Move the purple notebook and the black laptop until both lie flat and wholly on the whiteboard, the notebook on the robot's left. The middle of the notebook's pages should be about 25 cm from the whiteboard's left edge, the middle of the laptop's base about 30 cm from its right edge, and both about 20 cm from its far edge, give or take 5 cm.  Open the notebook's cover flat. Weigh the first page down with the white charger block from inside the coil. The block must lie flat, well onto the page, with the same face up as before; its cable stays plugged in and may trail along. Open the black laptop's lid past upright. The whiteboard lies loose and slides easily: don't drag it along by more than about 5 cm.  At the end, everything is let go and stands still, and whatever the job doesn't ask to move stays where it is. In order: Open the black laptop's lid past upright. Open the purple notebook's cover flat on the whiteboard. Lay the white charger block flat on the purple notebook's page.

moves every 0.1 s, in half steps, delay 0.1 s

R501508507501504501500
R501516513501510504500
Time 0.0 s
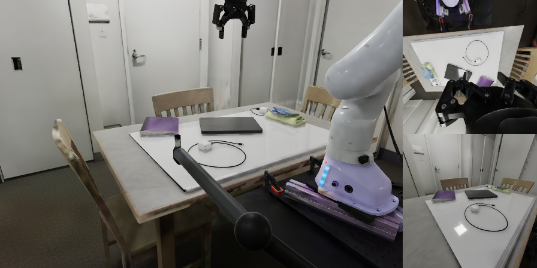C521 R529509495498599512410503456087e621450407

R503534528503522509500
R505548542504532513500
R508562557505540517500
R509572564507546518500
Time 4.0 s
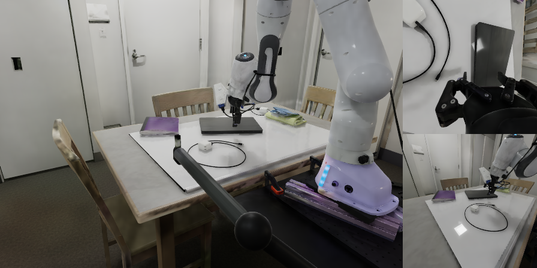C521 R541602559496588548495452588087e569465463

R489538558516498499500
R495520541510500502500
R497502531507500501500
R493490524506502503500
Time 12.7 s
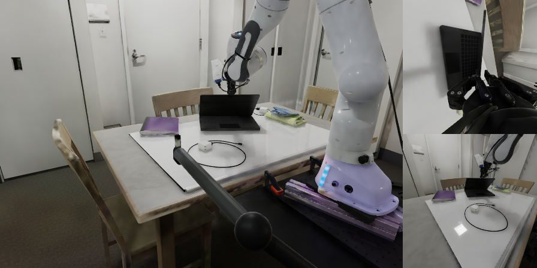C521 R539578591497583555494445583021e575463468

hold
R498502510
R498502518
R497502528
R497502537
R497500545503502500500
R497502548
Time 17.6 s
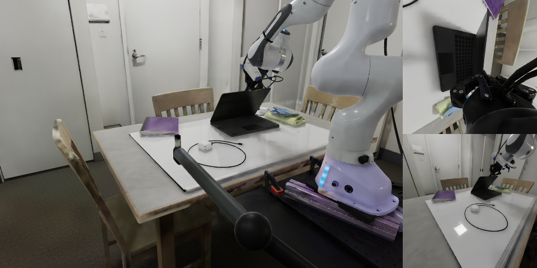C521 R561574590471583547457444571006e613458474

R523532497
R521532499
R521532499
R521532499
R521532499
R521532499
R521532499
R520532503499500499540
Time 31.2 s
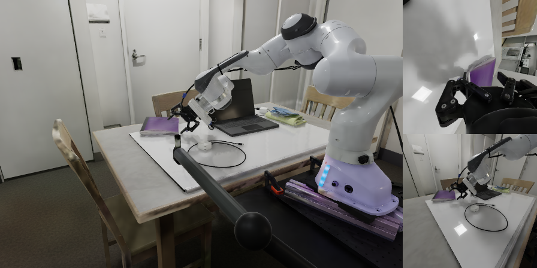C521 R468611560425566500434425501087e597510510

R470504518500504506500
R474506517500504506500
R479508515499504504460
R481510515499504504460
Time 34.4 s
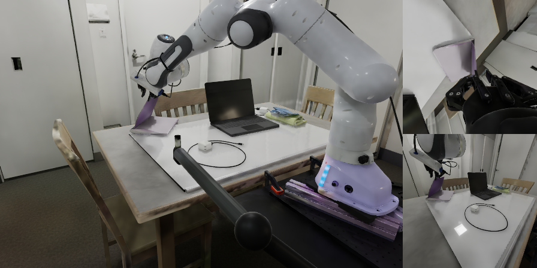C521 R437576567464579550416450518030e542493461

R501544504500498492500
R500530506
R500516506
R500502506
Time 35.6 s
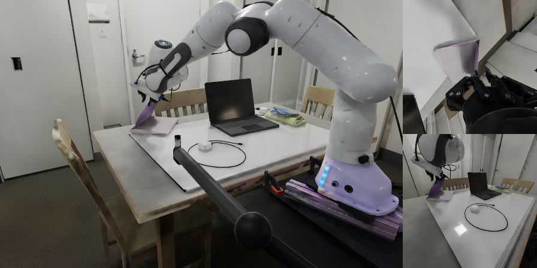C521 R437583568467580550413453517030e541497463

R506498497
R506498497
R506498497
R506498497
R506500497
R504502496
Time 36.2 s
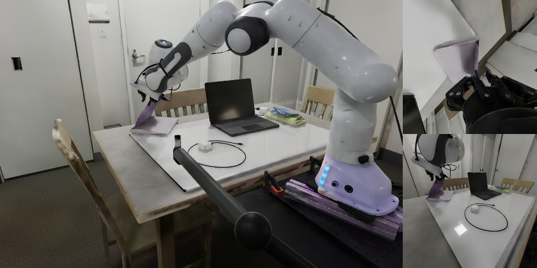C521 R437582568467580550414453518030e541497463

R503502497
hold
hold
hold
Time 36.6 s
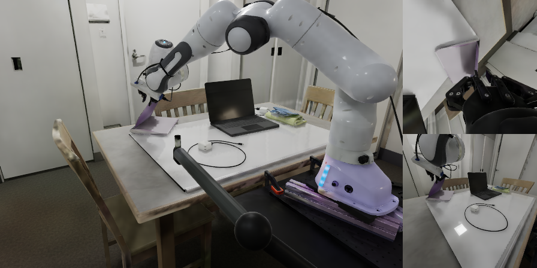C521 R438582568467580550413453518030e541497463

hold
R494498500499498496487
R489496503499498490487
R480492503497496483489
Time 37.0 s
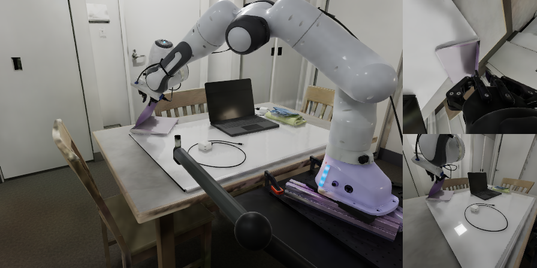C521 R438583568468581549413454518023e541497463

R470486507497496480500
R467486512499496482500
R466490519502496484500
R471502525504496490483
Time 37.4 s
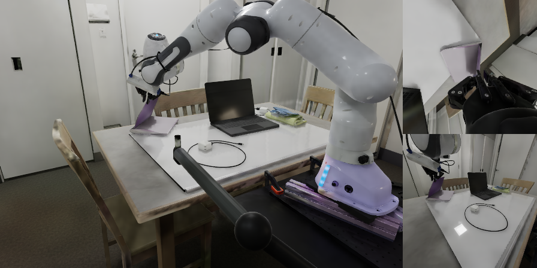C521 R437580566475586545409464518017e541497463

R474510525506498494483
R479514524506498497485
R481514521506498500495
R488518520
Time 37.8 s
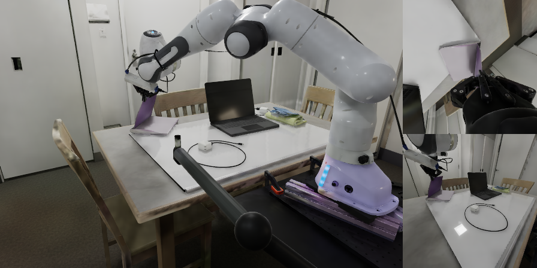C521 R435579566476586545408465517004e541500465

R493518518
R494518517
R496516516
R498516513
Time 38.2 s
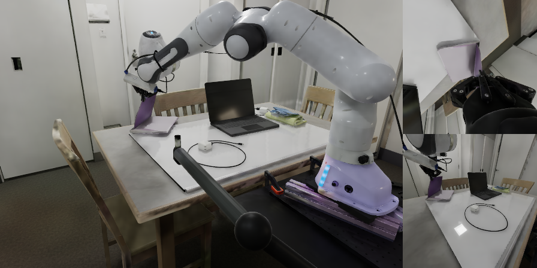C521 R434579567476585546408465516003e541501465

R498516513
R518516502503494497496
R538516491503488497497
R567516477501480499497
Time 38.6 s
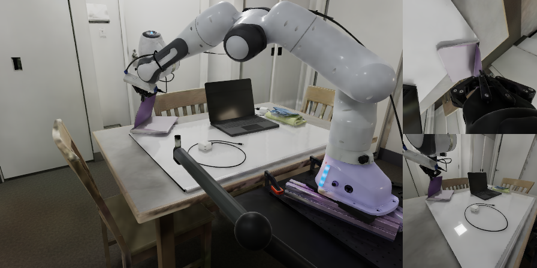C521 R433579567475585546408465515003e541501465

R595516457500474497497
R614516439497470497496
R630514424494468494496
R637514411493468493496
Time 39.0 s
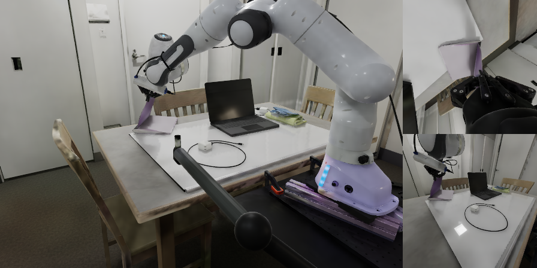C521 R441579567469583546407463503004e545492464

R638512401493466493495
R635510395492466494495
R633508393493464496495
R631508391493464496495
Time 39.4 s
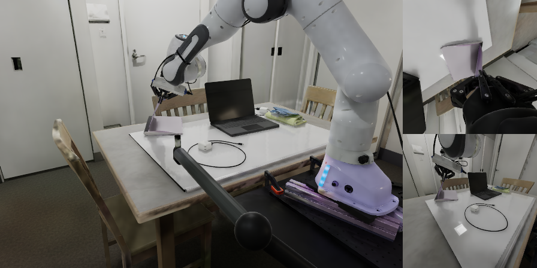C521 R456580561463584541407464489005e555478465

R630506392496464496495
R630506395496466496495
R628506400496466496495
R628506402499466496495
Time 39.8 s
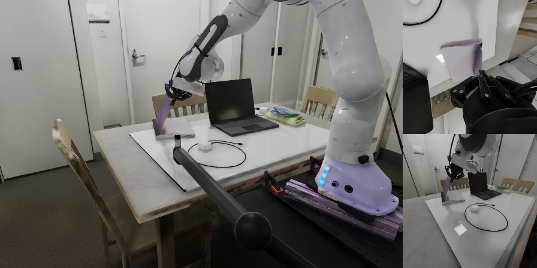C521 R472580551457584532411464473004e571466468

R630506407499466496495
R618506409503468492495
R607506412506470489495
R573510423509478480496
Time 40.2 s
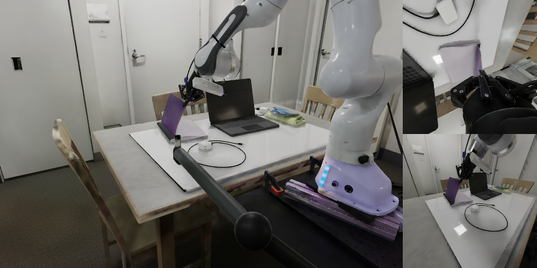C521 R484579543453585525415464461004e583460470

R543506435512486477496
R519508442512492472496
R512508446510498470496
R505512448512500466496
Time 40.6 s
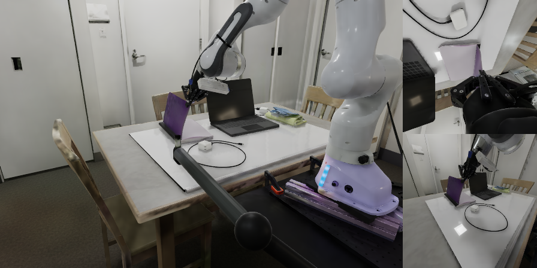C521 R487578538458586528416475452003e584457463

R508514456507502470496
R496516459510504465496
R486520460515506458496
R474524459519506454497
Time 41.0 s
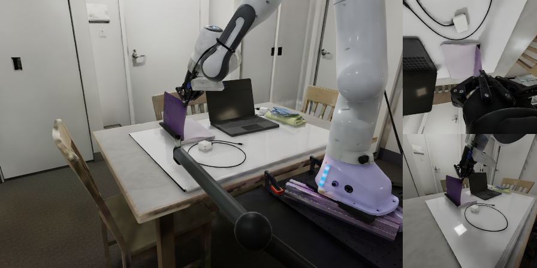C521 R484577532473590535414494449003e577456454

R464528460523506452497
R452532466526506452497
R447538471525506454527
R445542475523506455527
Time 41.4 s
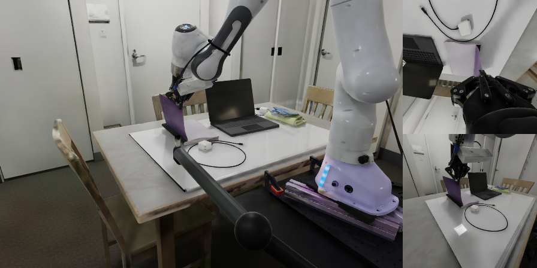C521 R479577526492589544415517450003e570458448

R434554475516508462540
R411554478512508469539
R403562478506508475530
R401572473503508477521
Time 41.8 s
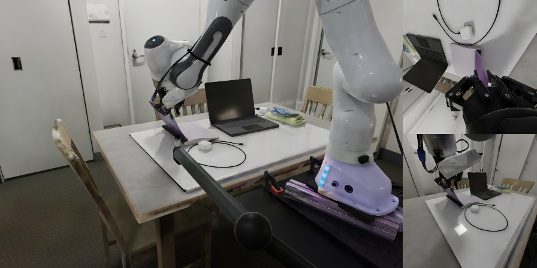C521 R474585521513585550420540454036e557467445

R410584474502506482511
R415590474500506483500
R428586478500504489500
R438578482
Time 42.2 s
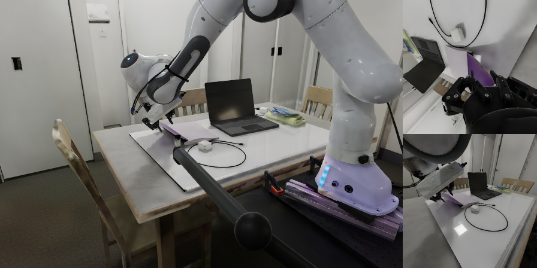C521 R466597518525582551424549458052e545481446

R446566485
R453556487
R461534488
R468516490
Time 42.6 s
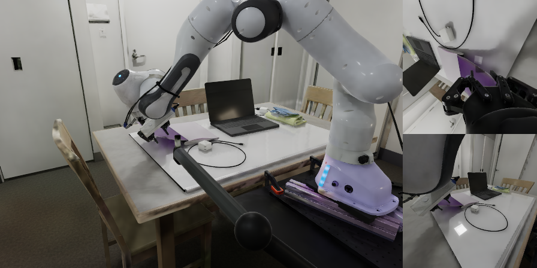C521 R462608517528581551426552457052e539491446

R472502488497502506500
R475496488497504506500
R477494488497504506500
R477496488497502506500
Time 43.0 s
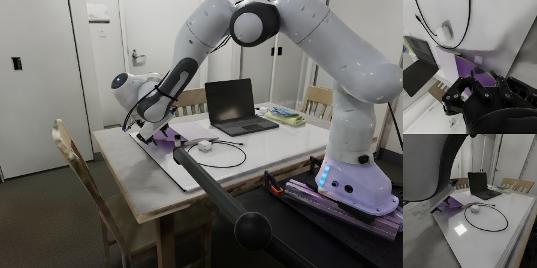C521 R460610517528581551426552458052e538493446

R482498490
R487500493
R494502494
R497502497
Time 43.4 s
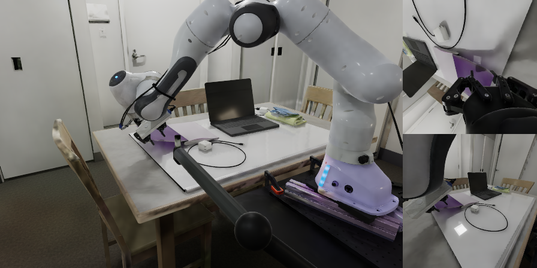C521 R458609515527583550424550458052e537494446

hold
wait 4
R494478486
R488456473
R492436466500506503518
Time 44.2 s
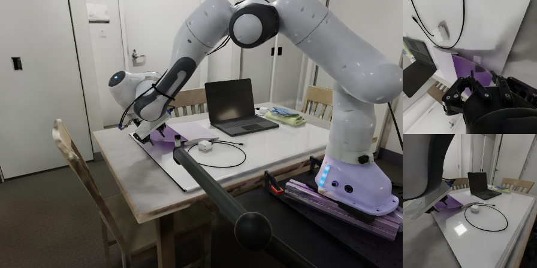C521 R457609515527582550424550458052e537494446

R502422462499512504518
R524428473494526511515
R543440483494538517506
R561456496491546520500
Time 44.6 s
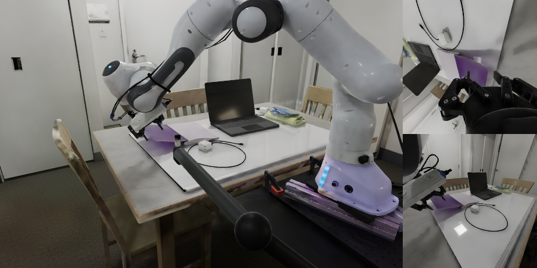C521 R456599510528584546419546464069e539489445

R576466504491548523500
R586472508491550523500
R589474505490552524500
R589480502490552527500
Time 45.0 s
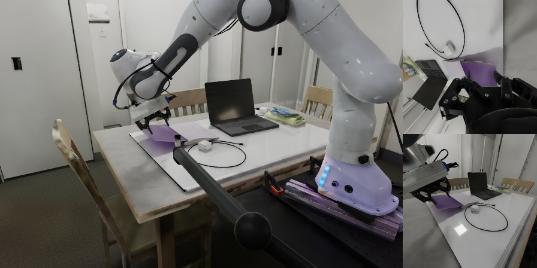C521 R464595512530589535408537484069e544483447

R589484502490550527500
R591492501491550528500
R589496500491550528500
R589502500491552528500
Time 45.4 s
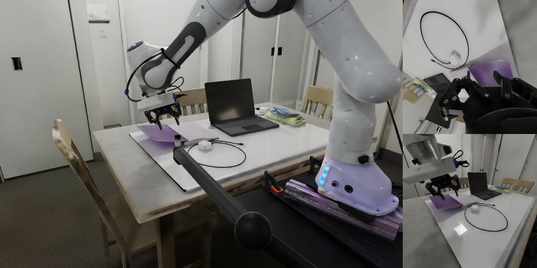C521 R473594514527593525404527504069e549476449

R589504497491552528500
R591508498493552527500
R591512498493552527500
R592516497493552527500
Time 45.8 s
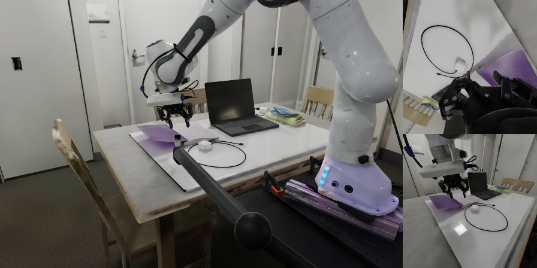C521 R483596516522597514405517528069e555470452

R592518497493552527500
R593518498493552527500
R593518498493552527500
R589516497494550525500
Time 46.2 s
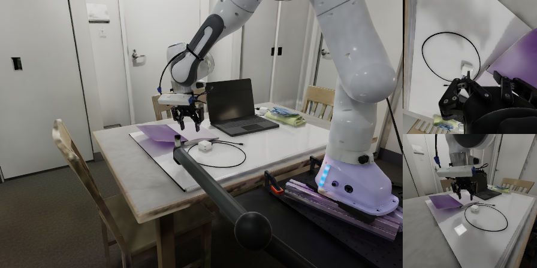C521 R495601518512599504415508553069e562466455

R585512495496548524500
R569506491497538520500
R552500488498528516500
R536494485500518511500
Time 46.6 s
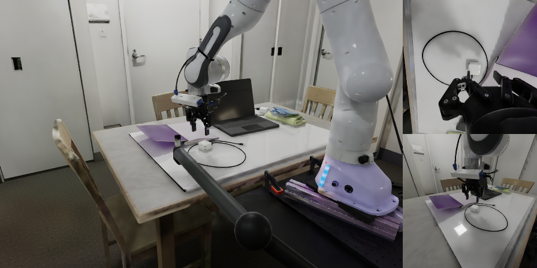C521 R503604520504600500426503567069e566464457

R523492483500510508500
R516490485501506507500
R514490486501506504500
R514490489501504504500
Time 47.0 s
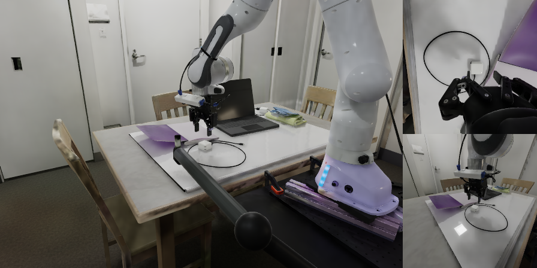C521 R505604520502600499429502570069e567463457

R514492489501504504500
R514492489
R513494490
R509496494
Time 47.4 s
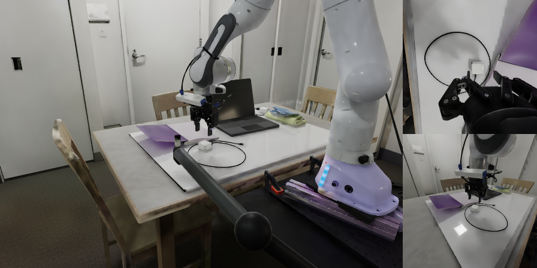C521 R506603518500600500430500571069e569461456

R503500497
hold
R497504503
R499504504
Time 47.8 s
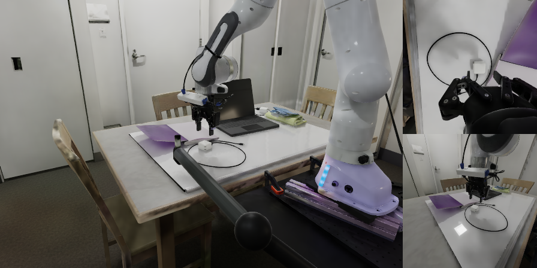C521 R507603518500600499430500571069e570460456

R499504504
R499504504
R499504504
R499504504
R499504504
R499504504
R499504504
R499502504
R497502506
R497500506
R496500504
hold
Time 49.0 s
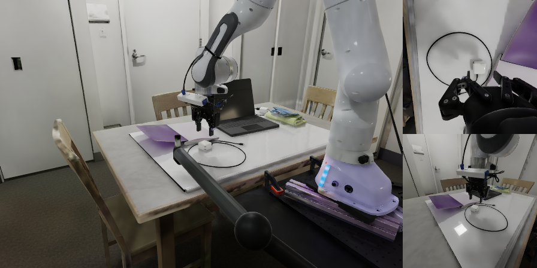C521 R507603518500600500430500571069e570461456

hold
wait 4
R501518499
R501536499
R499552499
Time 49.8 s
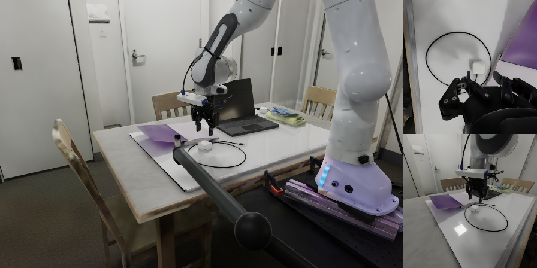C521 R507604518500600500430500571069e569461456

R497562500
R494558500
R493552501
R492542500
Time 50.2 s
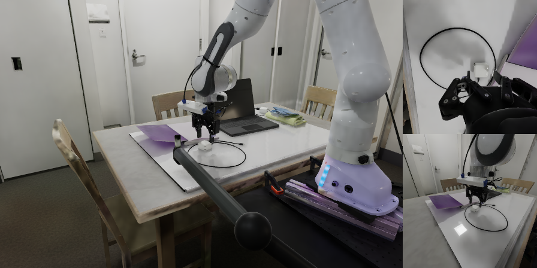C521 R508612518502600500429501571069e565465459

R492538500
R492524500
R492514500
R492504500
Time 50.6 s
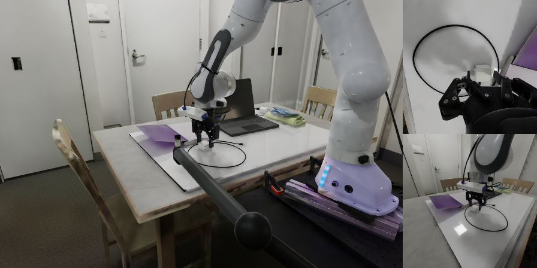C521 R507617518502600500430501571069e563468461

R492500500
R493498499499500504460
R496500499500500503460
R499500499500500503460
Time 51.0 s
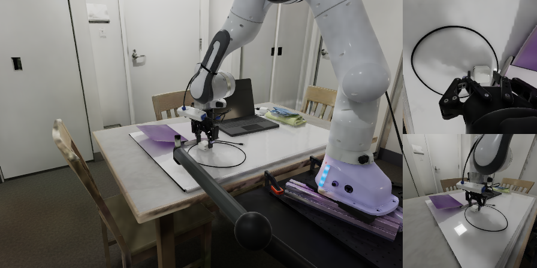C521 R507618518501600500430500572062e562468461

R501500499500500500460
R501502499500500500460
R504502499500500500460
R501502499500500500460
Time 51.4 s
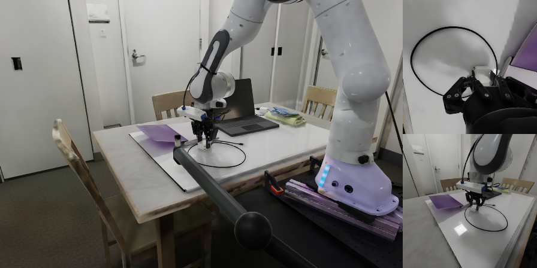C521 R506618518500600500430500572046e562468461

R504502499500500500460
R503502500
R503502497
R503502497
R504502499
R503502497
R504502499
R504502499
R503502497
R504502499
R504502499
R504502499
R504502499
R504478499
R503454497
R493430515
R484410532
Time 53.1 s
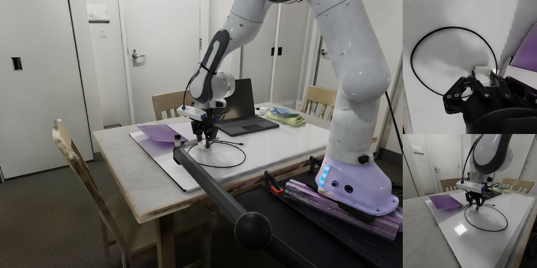C521 R506617519499600500430499572046e563468461

R467418563
R451436590
R441460611
R434480624499498493490
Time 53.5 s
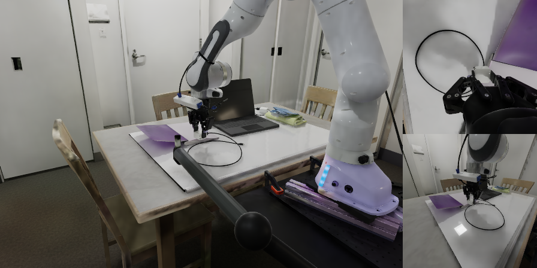C521 R500607526497600500431498572046e565467462

R429496628499498493490
R424502628499498493490
R432516605499498493490
R442526587499498493490
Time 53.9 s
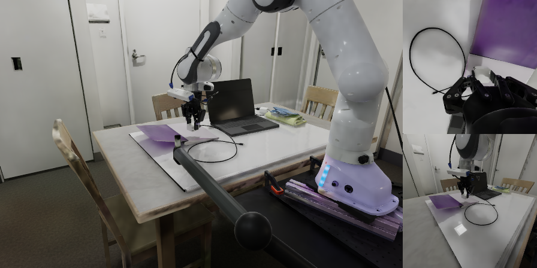C521 R491606545497600500431498572046e560476469

R461532555499498493490
R474530534499496493490
R483522517500496494490
R489510508500498494490
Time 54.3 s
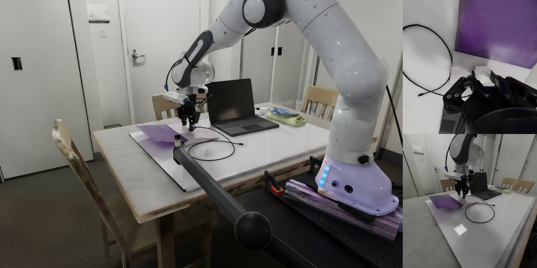C521 R487612551498600500431499572046e556484474

R490500507
R491500506
R491500506
R491500506
R493500507
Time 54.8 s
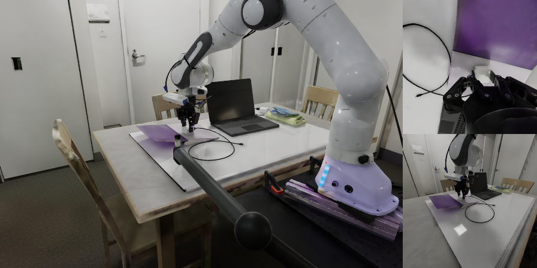C521 R487612551498600500430499572046e555485475

R494500506
R496500504
hold
hold
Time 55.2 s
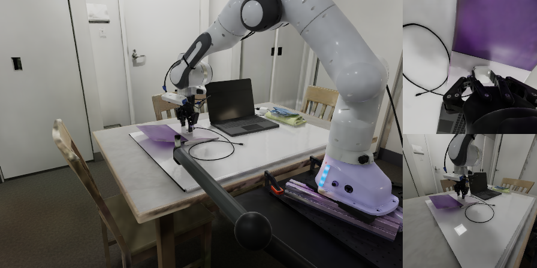C521 R486612552499600500430499571046e555486475

hold
hold
hold
hold
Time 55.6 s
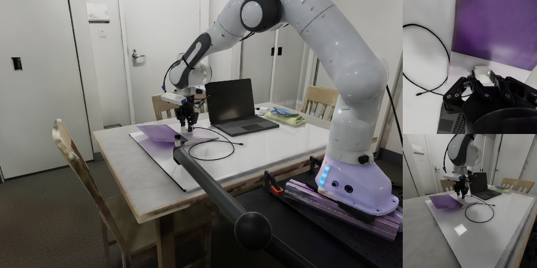C521 R486612552500600500430500571046e555486475

hold
hold
R500500500500500500520
R500500500500500500520
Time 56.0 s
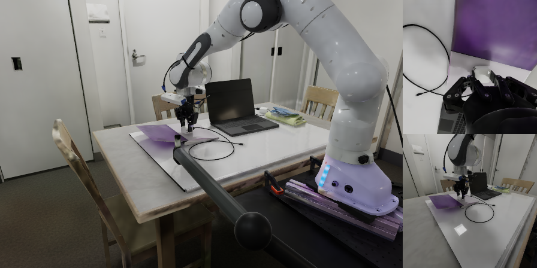C521 R486612552500600500430500572046e555486475

R500500500500500500520
R500498500500500500514
R500494500500500500505
R500492500
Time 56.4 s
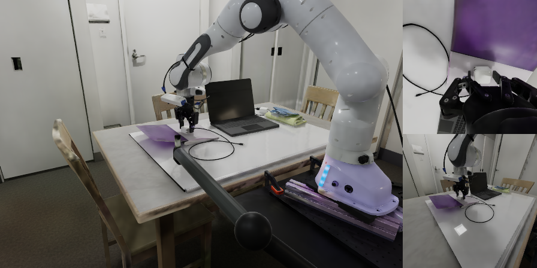C521 R486613552500600500430500572066e554487475

R501492499
R503494497
R504494499
R504494499
R503494497
R504494499
R504470499
R506446497
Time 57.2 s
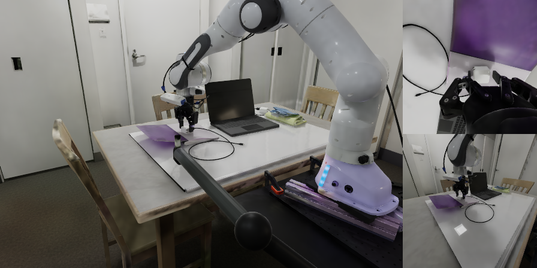C521 R485612552500600500430500572066e555486475

R497426508503500503460
R491412520506502506460
R480436542513506510460
R470464560517508514460
